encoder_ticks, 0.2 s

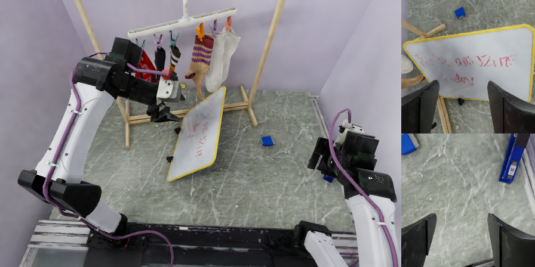R joints -10 46 51 -49 5 5, 220 -358 200, 70 -22 -68, -30 -95 0, 67. L joints -15 90 112 -79 54 75, 286 107 359, 10 -87 -48, -93 9 -36, 61. Camera -126 46 831, 57 0 -82, 4 -100 3
1931,2567,2634,1490,2110,2104,67,1873,3075,3327,1153,2666,2899,61

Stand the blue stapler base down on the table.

1933,2562,2630,1494,2113,2107,66,1860,3105,3382,1064,2690,2950,62
